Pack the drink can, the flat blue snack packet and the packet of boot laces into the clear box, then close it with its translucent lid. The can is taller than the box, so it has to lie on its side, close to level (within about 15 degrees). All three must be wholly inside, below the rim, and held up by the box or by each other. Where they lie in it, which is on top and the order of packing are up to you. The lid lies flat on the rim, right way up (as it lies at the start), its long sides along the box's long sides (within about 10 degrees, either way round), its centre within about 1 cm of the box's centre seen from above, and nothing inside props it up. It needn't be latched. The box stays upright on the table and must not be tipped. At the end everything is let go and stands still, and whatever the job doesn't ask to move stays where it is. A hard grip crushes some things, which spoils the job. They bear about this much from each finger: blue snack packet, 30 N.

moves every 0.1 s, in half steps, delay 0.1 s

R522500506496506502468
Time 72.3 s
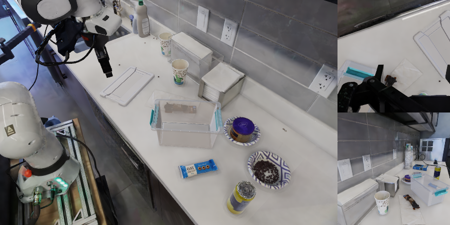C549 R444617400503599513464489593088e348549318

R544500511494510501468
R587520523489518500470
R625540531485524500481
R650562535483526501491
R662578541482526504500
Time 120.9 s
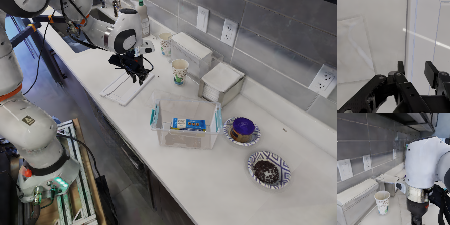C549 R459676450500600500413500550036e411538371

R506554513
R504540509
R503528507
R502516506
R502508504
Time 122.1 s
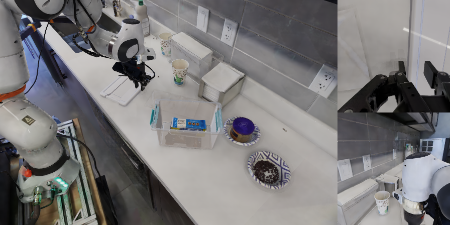C549 R461687452500600500413500550029e415543378

R498504496500500500476
R498506494498500501484
R498506494498500501484
R498506494498500501484
R498506494
R498506494
R498506494
R498506494
R498506494
R498506494
R498506494
R498506494
R498506494
R498506494
R498506494
R498506494
R498486494
R498466494
R499422494498502501490
R500378491498506501490
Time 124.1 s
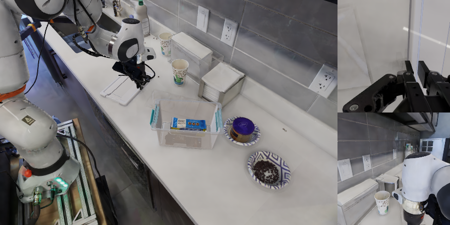C549 R461687453500600500413500550016e415543378

R506334480500512500490
R512306467500518500490
R520306437500526500490
R528318414500532500490
R541350384499540503490
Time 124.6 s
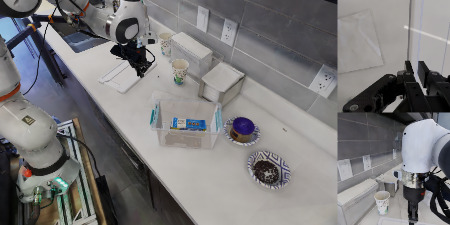C549 R464663451501600500417500556016e409536366

R550378365499544503490
R556414347499548503490
R557438340498550501490
R553460337500550500490
R552470338500550500490
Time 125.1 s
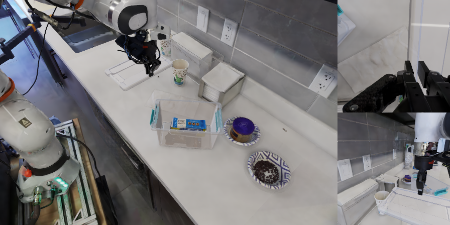C549 R477647431500600500434500575016e403532351

R550474341501550502490
R552474344501552502490
R551474347501552502490
R552476349501550502490
R550476354501550502490
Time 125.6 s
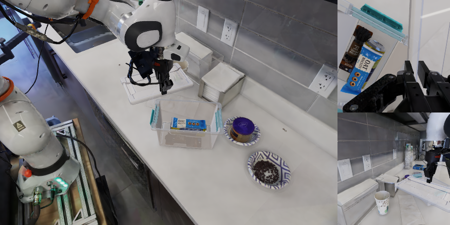C549 R492646402501600499461501592016e400531342

R549476357501550502490
R547478364501550502490
R550478369503550501490
R547480392503546501490
R542484412501542502490
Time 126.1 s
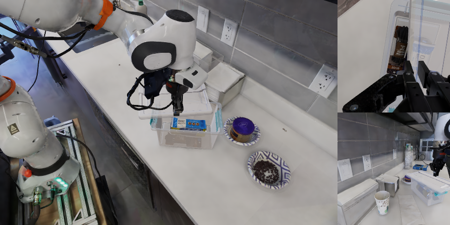C549 R505646373500600500494500600016e401532339

R526486449501528502490
R513488479499516503490
R504486498501508502490
R500484504
R500482504
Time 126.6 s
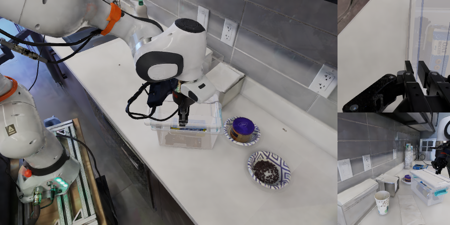C549 R509646364500600499507501600016e402532339

R500482504
R498484505
R493488503
R493492503
R492494501
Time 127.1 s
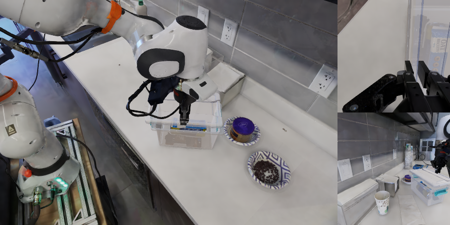C549 R510644364500600499508501600016e402532339

R494496501
R494496501
R496498502
hold
hold
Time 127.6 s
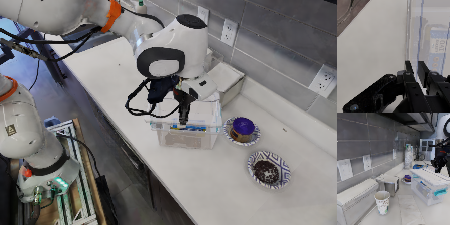C549 R510644364500600500509500600016e402532339

hold
R497502499
R497502499
R497502499
hold
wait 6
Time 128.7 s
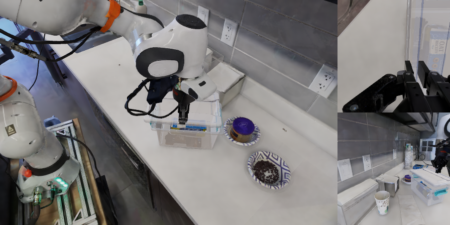C549 R509644364500600500508500600016e402532339

hold
R514516498
R529530496
R537548495
R545564493
R541566495
R535560496
R530550498
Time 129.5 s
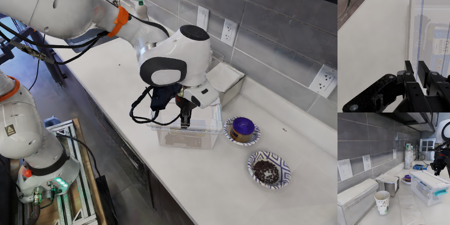C549 R511650364499600501508499600016e406532341

R527542497
R523530499
R520524496
R517522495
R515520495
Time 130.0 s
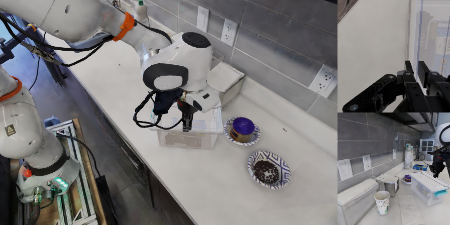C549 R513654364499600501508499600016e409533343

R515520495497502499518
R515520495497502499518
R514518496497500499518
R511514500497500499510
R510506502
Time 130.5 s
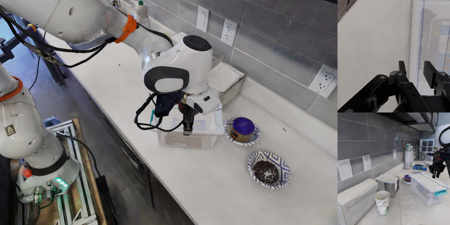C549 R514656363500600500509500600033e411533344

R506500504
R504500505
R504500505
R504500505
R503500503
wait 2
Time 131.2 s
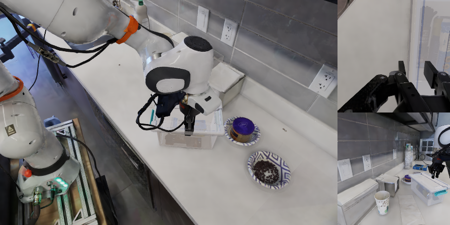C549 R515656363500600500508500600034e412533345

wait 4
R498482501
R498464501
R492434501
R482408499
R460386498
R442370497
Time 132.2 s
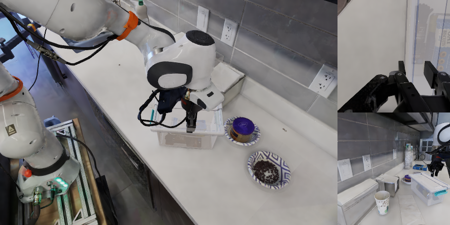C549 R516652364501600500508500600034e410533343

R425366498498502501540
R416366497498502501540
R423388494498502501540
R432410490497502499540
R450444485496502500532
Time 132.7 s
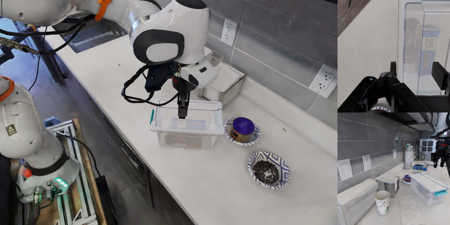C549 R509634366500600502508498600055e398531336

R461468484496500500523
R469484483494500502513
R471488484494502502500
R473488483494502501500
R476486484
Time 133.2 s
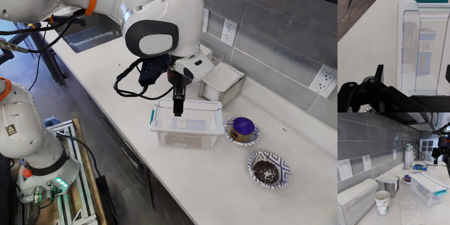C549 R505628366500600502508498600088e393532333

R478486485
R482488488
R490492491
R495496493
hold
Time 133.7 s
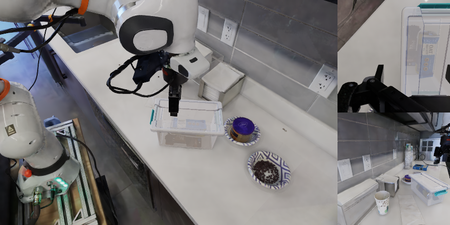C549 R502626365500600500509500600088e390532332

R503504501
R505504502
R505504502
R505502502
R507502501
R507502501
R507502501
R507502501
R507500501
R507498501
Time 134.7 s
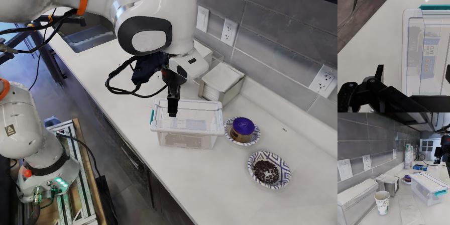C549 R502627364500600500509500600088e389532332

R507498501
R505498502
R503498501
hold
hold
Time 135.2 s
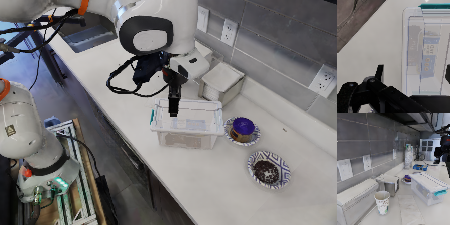C549 R502627364500600499509501600088e390532332

hold
hold
hold
hold
hold
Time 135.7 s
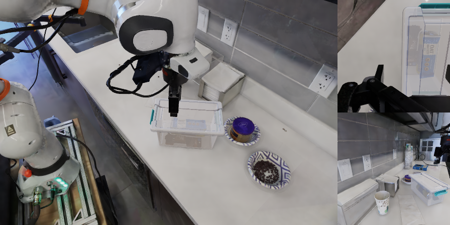C549 R502626364500600499509501600087e390532332

hold
hold
hold
hold
hold
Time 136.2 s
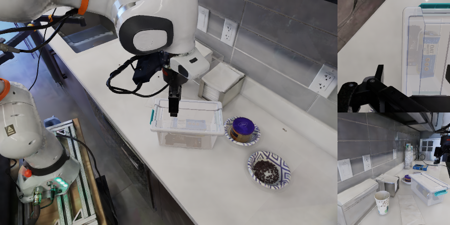C549 R502626364500600499509501600087e390532332

done
